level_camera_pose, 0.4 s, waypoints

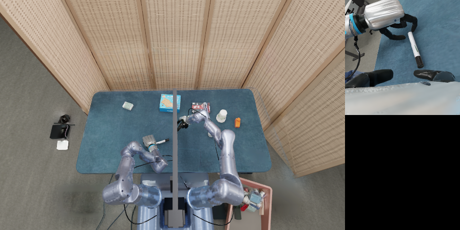R 15 1205 534, -69 52 -51, -8 65 76, 30, tips -2 98 113, -15 127 138, -23 79 97, -35 84 75, -51 82 66. L -158 1300 458, 15 99 5, -36 1 93, 27, tips -2 93 118, 14 122 140, 21 81 92, 35 87 77, 51 83 66. Camera 1319, -1 88 48, 100 1 0
R504801384431552449492565576030t500500500i500500500m500500500r500500500l500500500 L461825365515599505464501593027t500500500i500500500m500500500r500500500l500500500

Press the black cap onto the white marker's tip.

R504801384431551448492565575036t500500499i500499500 L463813359514599505464500593033t500501498i500499500
